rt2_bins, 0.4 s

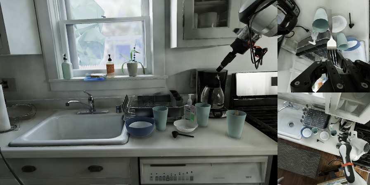R 630 -143 344, 55 26 -79, -45 89 -2, 22. Camera 55 666 439, 85 -47 -22, -49 -87 -4

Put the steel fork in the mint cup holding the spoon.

0 174 130 124 128 129 63 254
